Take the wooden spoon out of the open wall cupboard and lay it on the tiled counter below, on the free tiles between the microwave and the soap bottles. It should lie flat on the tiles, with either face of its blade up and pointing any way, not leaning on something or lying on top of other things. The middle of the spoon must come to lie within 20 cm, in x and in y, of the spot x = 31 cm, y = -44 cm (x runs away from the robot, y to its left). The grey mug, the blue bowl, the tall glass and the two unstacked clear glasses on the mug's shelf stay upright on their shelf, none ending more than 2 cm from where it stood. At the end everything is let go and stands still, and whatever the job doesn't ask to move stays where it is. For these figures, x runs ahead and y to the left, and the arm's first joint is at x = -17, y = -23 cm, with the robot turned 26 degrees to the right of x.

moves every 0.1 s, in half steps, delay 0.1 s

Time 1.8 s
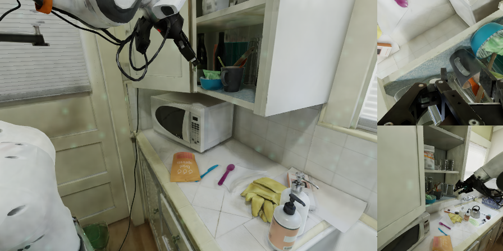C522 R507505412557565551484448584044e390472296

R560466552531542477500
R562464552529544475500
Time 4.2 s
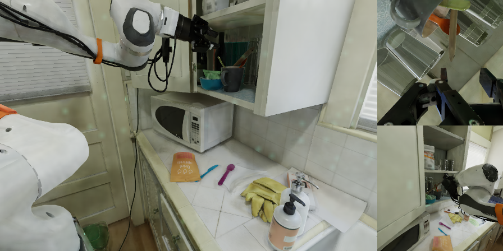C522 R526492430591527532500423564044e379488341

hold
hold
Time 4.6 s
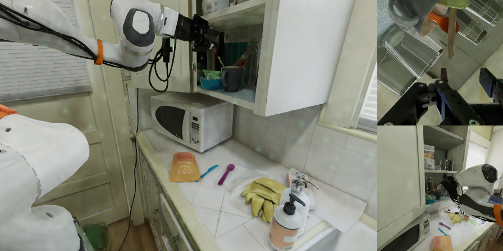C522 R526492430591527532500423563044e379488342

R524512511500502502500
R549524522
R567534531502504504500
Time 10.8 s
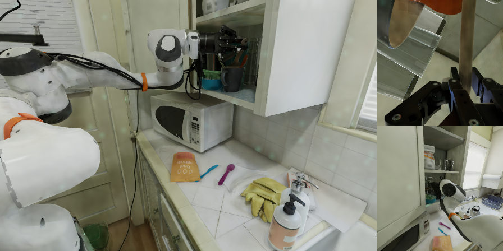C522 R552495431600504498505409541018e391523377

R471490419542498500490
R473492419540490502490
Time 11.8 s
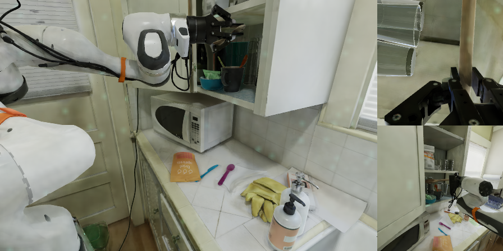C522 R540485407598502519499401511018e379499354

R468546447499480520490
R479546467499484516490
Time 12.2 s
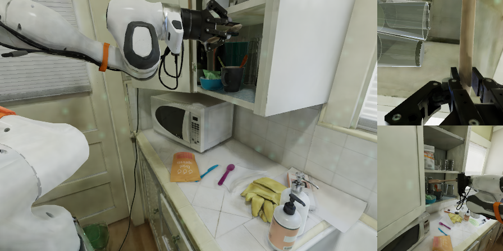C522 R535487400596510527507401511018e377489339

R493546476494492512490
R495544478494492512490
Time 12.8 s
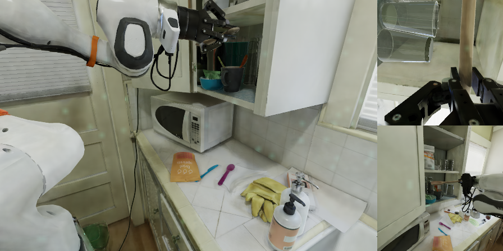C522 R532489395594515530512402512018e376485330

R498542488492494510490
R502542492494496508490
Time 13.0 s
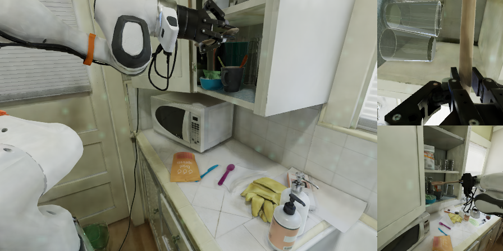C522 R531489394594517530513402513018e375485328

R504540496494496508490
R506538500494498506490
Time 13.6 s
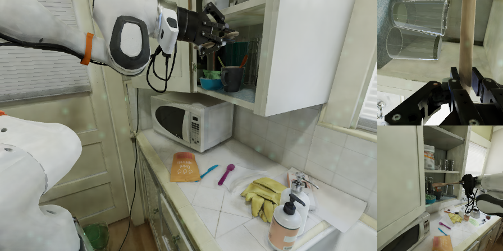C522 R532493393593520531516402515018e376484326

R502510504
R500502504
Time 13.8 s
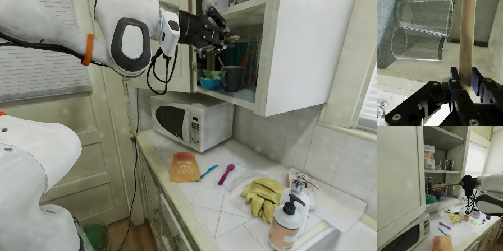C522 R532495394593522531517403516018e376483326

R498496502
R498494502
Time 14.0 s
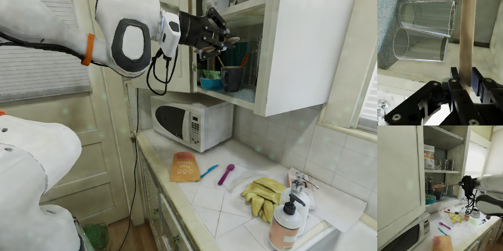C522 R532495394593522531517403516018e377483326

R498496502
hold
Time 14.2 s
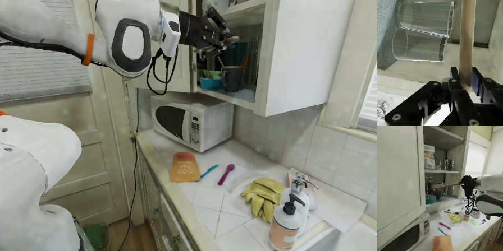C522 R532494394593521531517403516018e377483326

hold
hold
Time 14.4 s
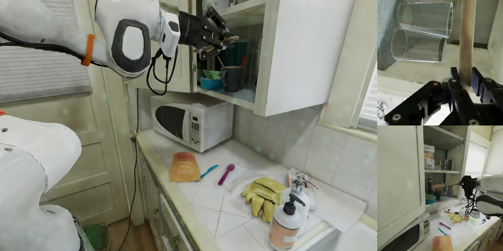C522 R532494394593521532516403516018e377483326

hold
hold
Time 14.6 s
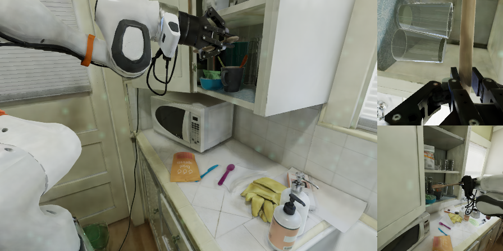C522 R532495394593521532516403516018e377483326

hold
R489520478497498514490
R478540459493496526490
R474544455493494530490
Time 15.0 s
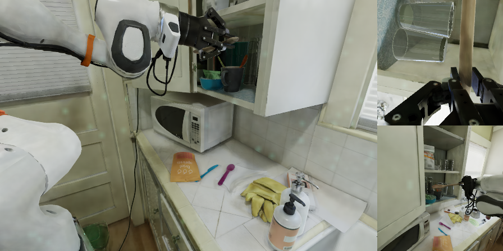C522 R532497392592524531520403516018e376482323

R468556451491492536490
R464568451488492541490
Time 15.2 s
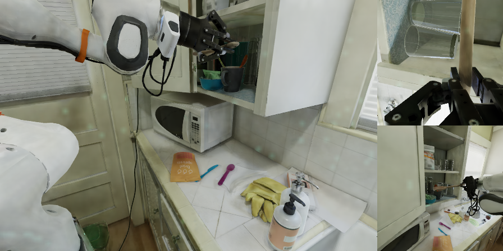C522 R530500389589532532527405518018e376482318

R470560459487494535490
R472566457487494537490
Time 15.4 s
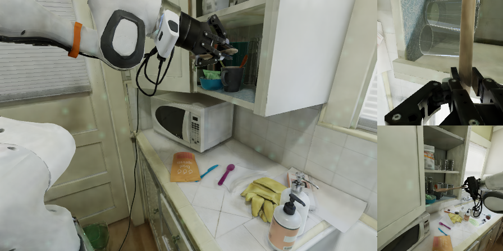C522 R529505386585541532536409520018e375482314

R474574455488496539490
R478570459487496535490
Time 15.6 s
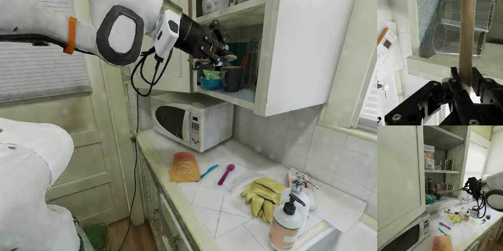C522 R528510383581549531544413522018e375482311

R480574459487496535490
R482582459487494537490
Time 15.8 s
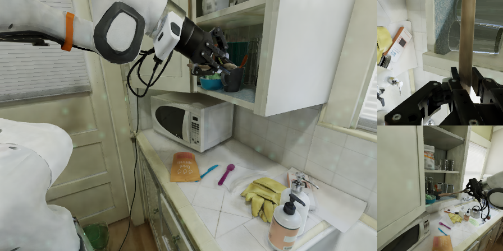C522 R527515380577556530550417524018e375481310

R484582461487494537490
R488586462489494536490
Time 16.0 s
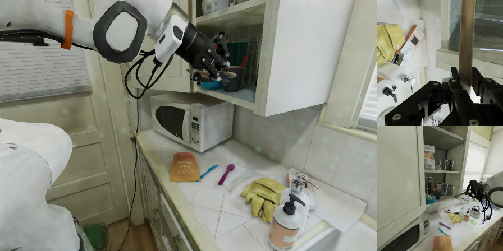C522 R527521376573563528557422526018e375481309

R493590464490496538490
R495596464490496538490
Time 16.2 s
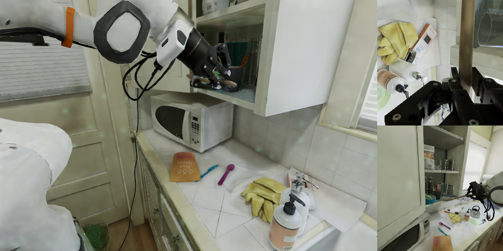C522 R526526373567569526563428528018e377480308

R495574476491494530490
R499574474491494528490
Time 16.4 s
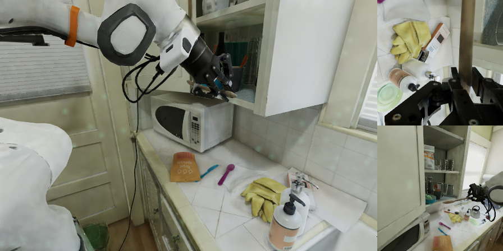C522 R526533370562575525569433529018e379478308

R501580472489496528490
R503590466489496532490
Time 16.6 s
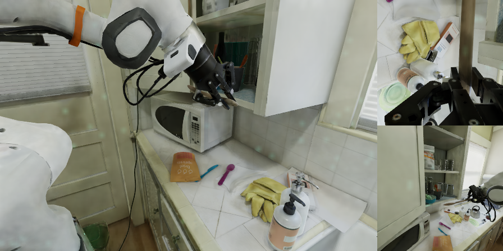C522 R527539368556579523573439530018e383475309

R503574470491496526490
R505576470491496526490
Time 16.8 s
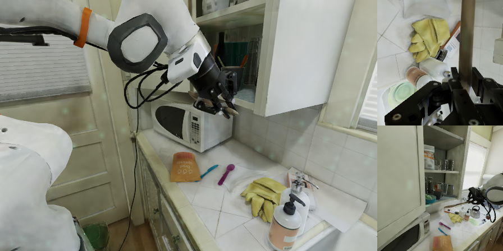C522 R527544366553582522576443531018e385474309

R507580468491496526490
R507590466491496528490
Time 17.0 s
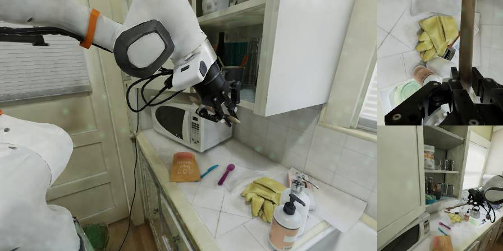C522 R528549364549585521579447531018e389472310

R505574472493496524490
R507576470493496524490
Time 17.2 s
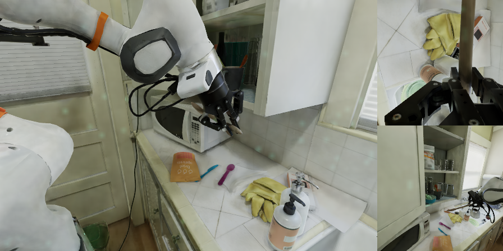C522 R529555361544588519582452532018e393470311

R509580470493494522490
R513586467493494522490
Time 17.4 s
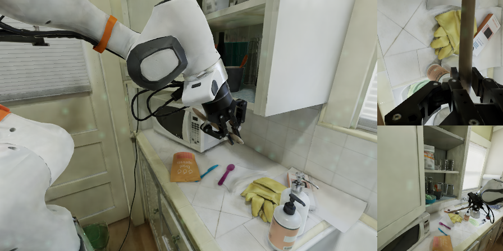C522 R529560359540590518584456532018e397468312

R511572474495494518490
R515574473497496518490
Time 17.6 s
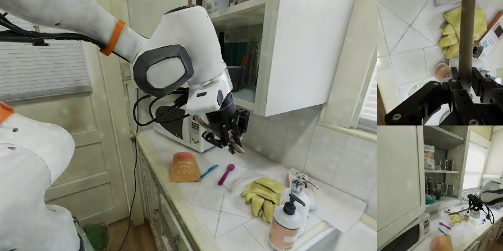C522 R530566356536592517586461533018e402466313

R519578473497496516490e587478514
R521586471497496518490e599478516
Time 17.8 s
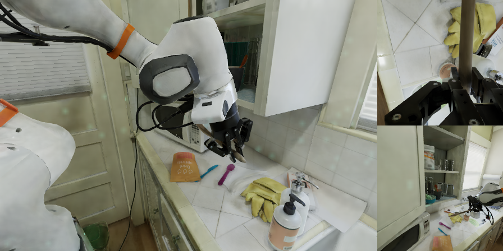C522 R531571354533593516587464533018e406465314

R519572477497494514490
R519576481497494514490
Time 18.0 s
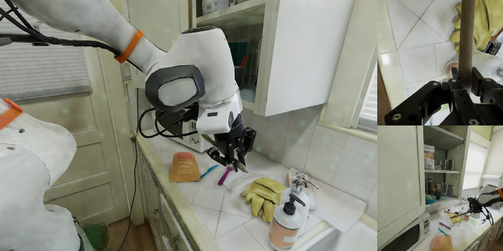C522 R532577350530594515589467533018e412463315

R521578483499494516490
R523586479499494516490
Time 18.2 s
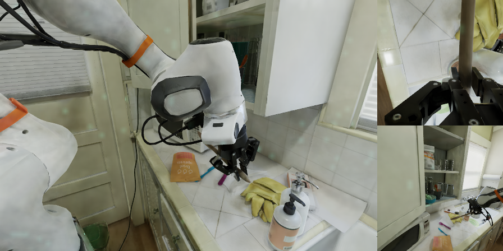C522 R533582349527595514589470533018e418463315

R521572485499494514490
R523578483499494514490
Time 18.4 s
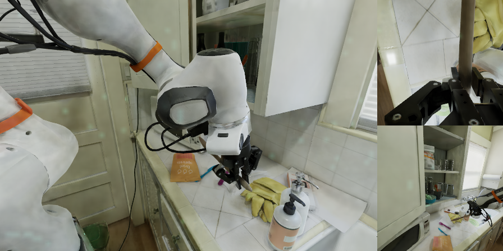C522 R534588347524596514590473533018e424462316

R523582483497494514490
R523592481497494516490
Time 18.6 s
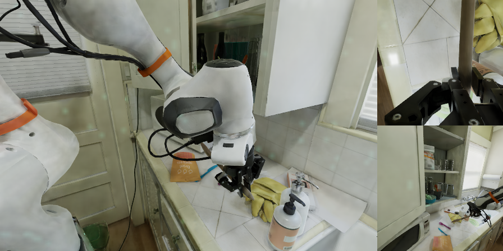C522 R535593345522597513591475534018e431462316

R519578485499494514490
R516584491500496510490
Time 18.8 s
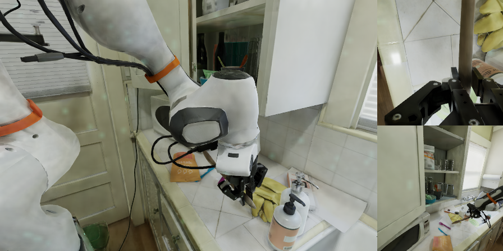C522 R536599343519597512592478534018e437462316

R514588497500496506490
R508600498500494504490
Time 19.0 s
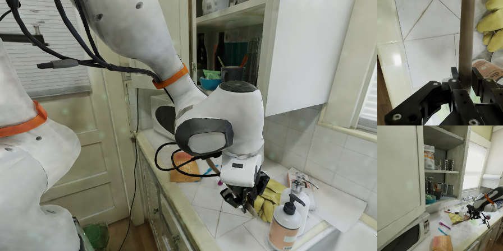C522 R537604343518598513592479533018e444463315

R506584500500494504490
R504582500500494504490
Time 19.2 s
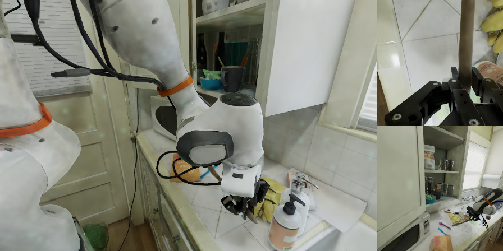C522 R537610343518598513592479533018e451465315

R504572502500494504490
R504566502498494504490
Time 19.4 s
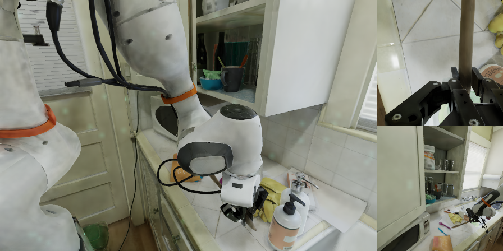C522 R537615343518598513592479533018e456467315

R504560500498494504490
R504548500498496504490
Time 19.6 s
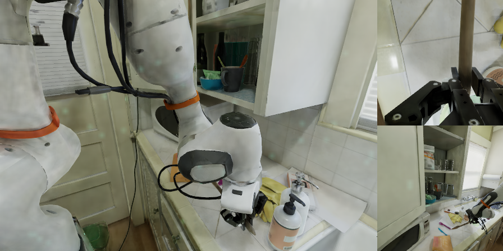C522 R537619342518598513592479534018e460468315

R502542504
R500536506
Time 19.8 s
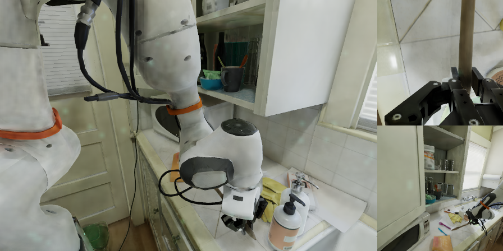C522 R538622342517598513592479534018e464470314

R500532508
R498530506
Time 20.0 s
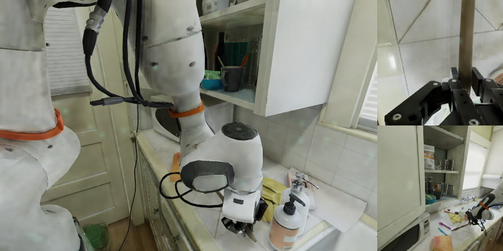C522 R538624342517598513592479535018e466471314

R498530506
R498530504
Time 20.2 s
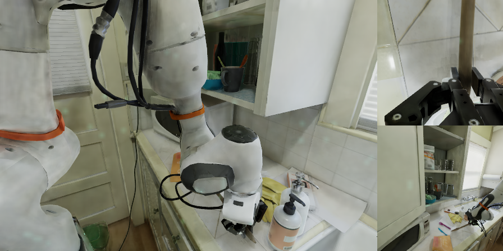C522 R538625342517598513592479535018e467471315

R498528504
R498522504
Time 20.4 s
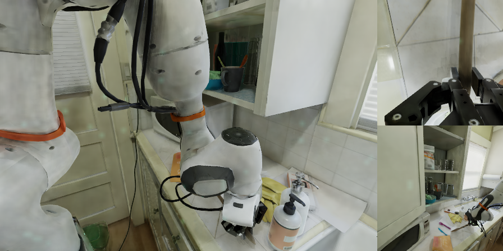C522 R538627342517598513592479534018e469472315

R498518504
R498512504
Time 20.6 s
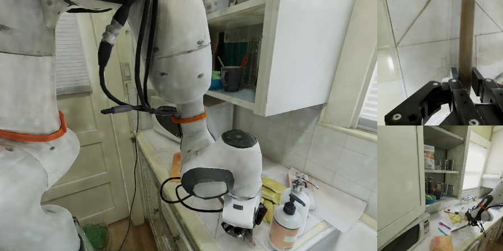C522 R538627342517598513592479534018e469473315

R496510504
R496510502
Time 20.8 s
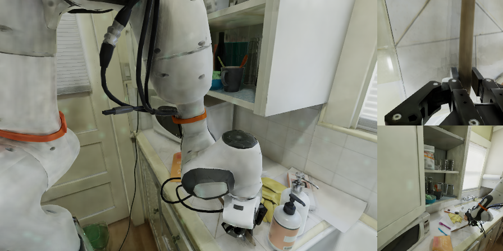C522 R538627342517598513592479534018e470473315

R494510502
R494510502
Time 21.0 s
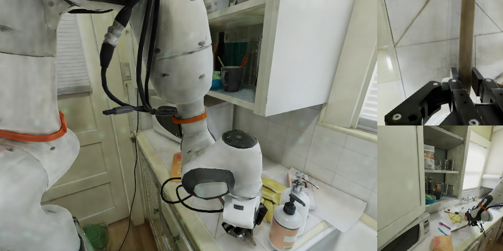C522 R539628342517598513591479535018e470473315

R494510502
R494508502
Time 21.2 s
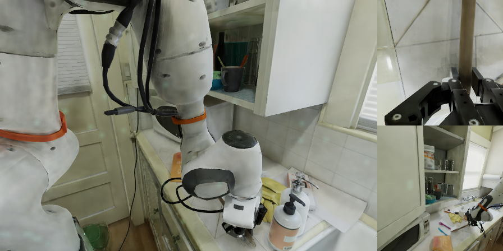C522 R538628343517598512591480535018e470473315

R496504500
hold
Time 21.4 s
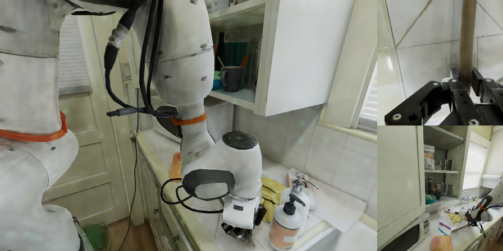C522 R538629343516598512591480535018e471474315

hold
hold
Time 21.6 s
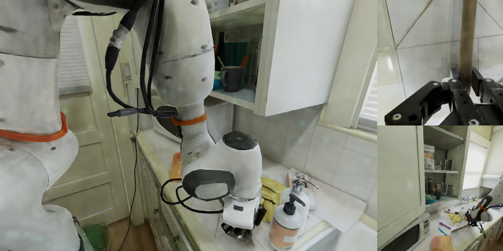C522 R538629343516598512591480535018e471474315

R498498500500498500530
R498498500500498500530
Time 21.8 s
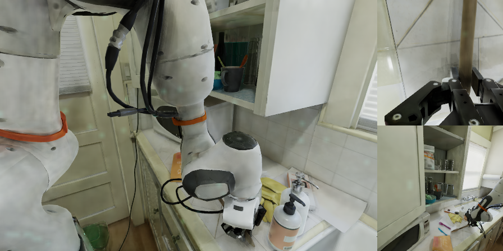C522 R538629343516598512591480536018e471474315

R500498498500500500529
R500498498500500500520
